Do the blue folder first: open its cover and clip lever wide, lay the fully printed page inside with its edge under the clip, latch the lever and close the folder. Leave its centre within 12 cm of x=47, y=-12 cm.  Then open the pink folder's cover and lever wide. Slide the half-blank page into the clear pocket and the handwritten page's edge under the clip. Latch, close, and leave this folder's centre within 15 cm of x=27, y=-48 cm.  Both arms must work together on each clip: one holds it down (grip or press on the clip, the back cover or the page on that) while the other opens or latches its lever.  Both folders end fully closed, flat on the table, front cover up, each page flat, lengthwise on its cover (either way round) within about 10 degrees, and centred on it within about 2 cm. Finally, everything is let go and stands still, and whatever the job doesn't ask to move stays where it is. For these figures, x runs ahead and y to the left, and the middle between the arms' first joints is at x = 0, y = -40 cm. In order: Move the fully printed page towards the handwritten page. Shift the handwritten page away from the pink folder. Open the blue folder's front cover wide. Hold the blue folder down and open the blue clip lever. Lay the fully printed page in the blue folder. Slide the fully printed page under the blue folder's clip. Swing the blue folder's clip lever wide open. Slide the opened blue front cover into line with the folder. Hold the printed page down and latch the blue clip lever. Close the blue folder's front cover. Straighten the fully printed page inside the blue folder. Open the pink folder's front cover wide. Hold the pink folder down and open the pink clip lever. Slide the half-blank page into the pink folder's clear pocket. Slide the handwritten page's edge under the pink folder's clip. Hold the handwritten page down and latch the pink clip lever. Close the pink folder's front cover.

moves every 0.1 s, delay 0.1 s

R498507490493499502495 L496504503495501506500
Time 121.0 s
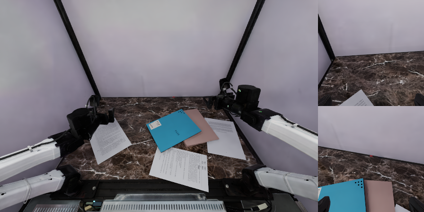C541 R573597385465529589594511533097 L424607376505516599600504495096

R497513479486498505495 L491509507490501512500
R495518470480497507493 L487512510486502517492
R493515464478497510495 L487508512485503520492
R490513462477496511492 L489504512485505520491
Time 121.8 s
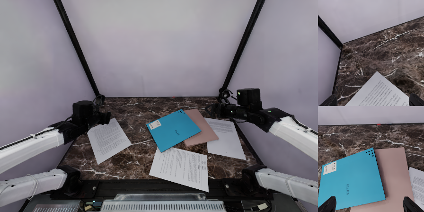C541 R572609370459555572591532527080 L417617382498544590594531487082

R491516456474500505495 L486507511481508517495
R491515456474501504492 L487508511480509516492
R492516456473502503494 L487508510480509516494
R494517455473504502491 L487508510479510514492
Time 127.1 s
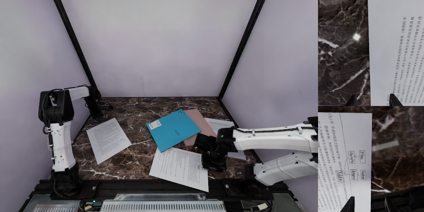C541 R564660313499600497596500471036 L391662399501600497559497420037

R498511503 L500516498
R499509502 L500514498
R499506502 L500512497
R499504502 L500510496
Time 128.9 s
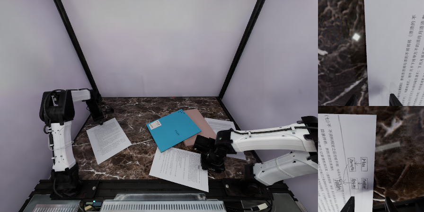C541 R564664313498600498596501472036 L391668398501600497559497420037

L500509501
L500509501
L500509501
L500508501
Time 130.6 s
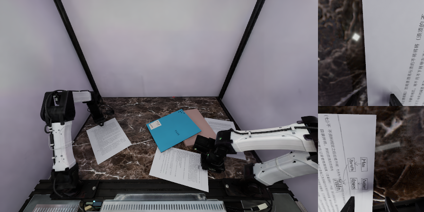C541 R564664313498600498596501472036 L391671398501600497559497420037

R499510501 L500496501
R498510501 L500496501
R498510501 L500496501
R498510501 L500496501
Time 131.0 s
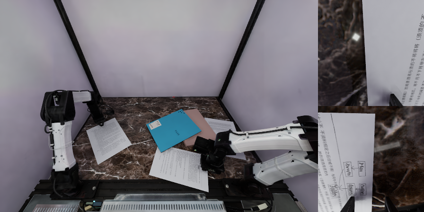C541 R564666313499600498596501471036 L391671398501600497559497420037

R498510501 L500496501
R498510501 L500496501
R500500500 L500496501
L500496501
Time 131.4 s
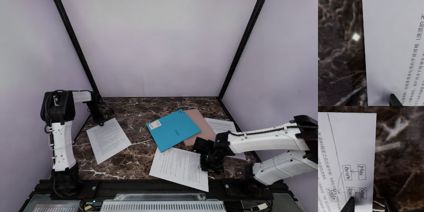C541 R564668313499600498596501471036 L391671398501600497559497420037

L500496501
L500497501
L500497501
L500498501
hold
R500500500500500500464 L500499500500500500463
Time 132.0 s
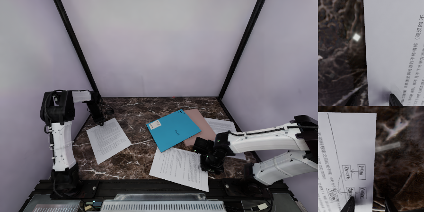C541 R564668313498600498596501471036 L391670399501600498559497419037

R500500500500500500464 L500499501500500500463
R502500499499500499481 L500499501500500500480
R501500499499500499493 L500499501500500500493
R500500499499500499493 L500499502500500500493
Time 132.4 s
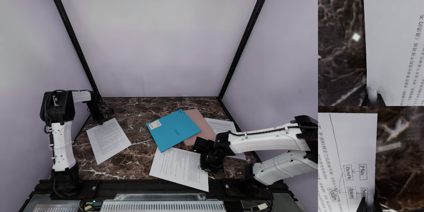C541 R564668314498600499596502471008 L391670398501600497559497420008

R500500499500500500493 L500499502501500500493
L500499502
hold
hold
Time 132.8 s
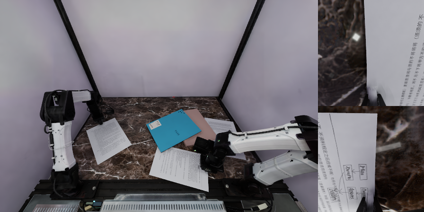C541 R564668314498600499596502471008 L391670398501600497559497420008

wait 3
R499499491500496500493 L514501496500503500493
R499497482500492500493 L527501490500507500493
R498496475500488500493 L540502484499510500493
R499496469499487500493 L549503480499512500493
R500497469498488499493 L551505481498512500493
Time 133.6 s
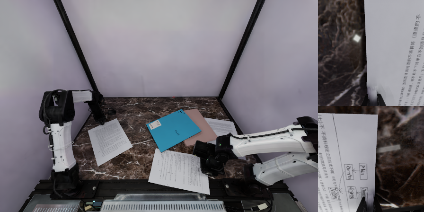C541 R562667311497600502598503479008 L397669396501600498555498416008

R503499463495487498493 L547506481499511500493
R507502455492486496493 L544507481499510500493
R509504448488484495493 L544508479498509501493
R511505450484486495493 L545507480498509501493
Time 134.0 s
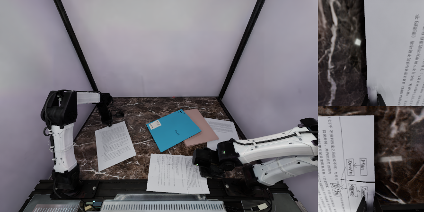C541 R560665310495599516599507488008 L412668391501600498542498409008

R512506451479488495493 L545507481499509501493
R512507451476489495493 L544507479498509501493
R512508451475489495493 L542507478498509501493
R512508452475489495493 L542506478498509501493
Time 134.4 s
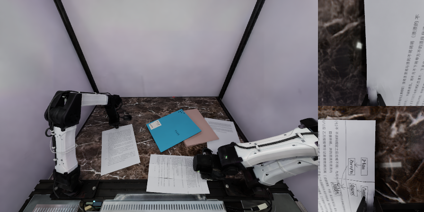C541 R559664309495597522599508490008 L427668387501600498530498405008

R512509452475489495493 L541507475498509502493
R512509452475489495493 L535507468498508502493
R512509452475489494493 L528508461498507502493
R512509452475489494493 L520507455499506502493
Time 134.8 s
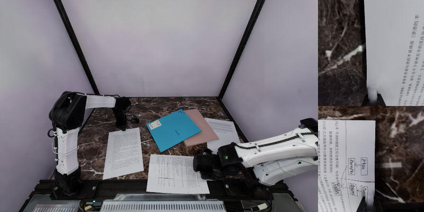C541 R559664309495597522599508490008 L440668380501600498519497402008

R512509452475489494493 L516506454499505502493
R512509452474489494493 L515506455500505502493
R512509452474489494493 L516506455500505502493
R512509452474489494493 L515508455500505502493
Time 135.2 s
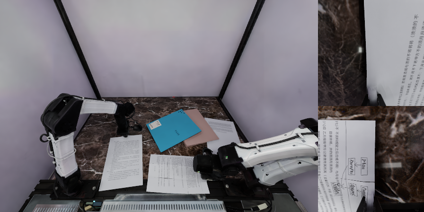C541 R559664309495597522599508490008 L446668367501600497510497401008

R512509452474489494493 L514508454500505502493
R512509452474489494493 L513508453499504502493
R512509452474489494493 L511512441494505504493
R512509452475489494493 L504517443489503505493
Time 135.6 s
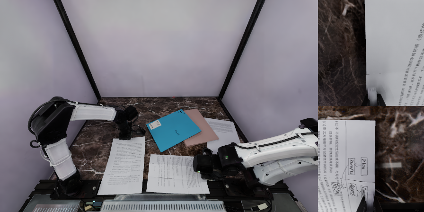C541 R559664309495597522599508490008 L453665362504599511503510401008

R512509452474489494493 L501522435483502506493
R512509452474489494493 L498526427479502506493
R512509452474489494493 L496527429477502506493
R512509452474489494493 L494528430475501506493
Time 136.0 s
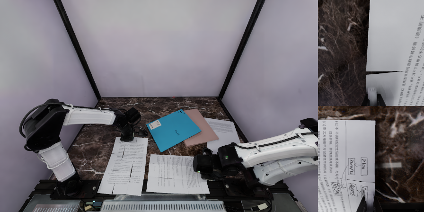C541 R559664309495597522599508490008 L457664357504599516499516401004

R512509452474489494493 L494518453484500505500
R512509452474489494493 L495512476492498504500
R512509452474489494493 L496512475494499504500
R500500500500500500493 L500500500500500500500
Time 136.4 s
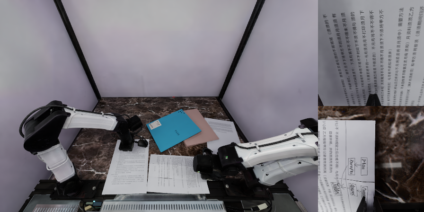C541 R559664309495597522599508490008 L457667344502600502496502400000

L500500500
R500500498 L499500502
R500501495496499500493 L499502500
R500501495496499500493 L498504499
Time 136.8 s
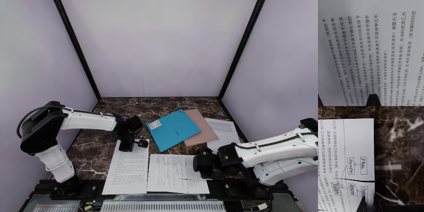C541 R559664310495597525599508490008 L458666343504600503496503400000

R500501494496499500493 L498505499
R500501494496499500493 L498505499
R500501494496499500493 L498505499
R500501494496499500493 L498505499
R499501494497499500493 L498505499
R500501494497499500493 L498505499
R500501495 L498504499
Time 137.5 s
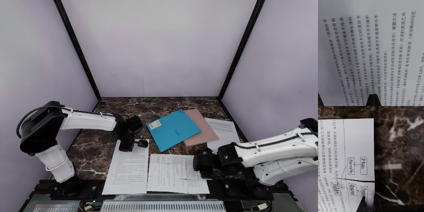C541 R560664310495597524599508490008 L458666343504600503496503400000

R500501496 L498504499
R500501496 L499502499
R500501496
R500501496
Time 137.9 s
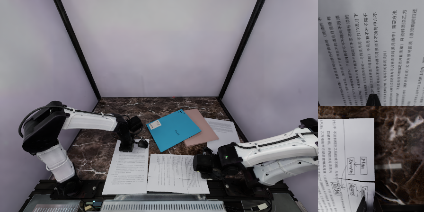C541 R560664310495597524599508490008 L458667343503600502496502400000

R500501496
R500500502491497499493 L499489500
R501500507484496497493 L500478500
R500497510478494497493 L502470504501502499514
R499495512477491496493 L504463508503503497506
R497483511485490497493 L506470515508508493506
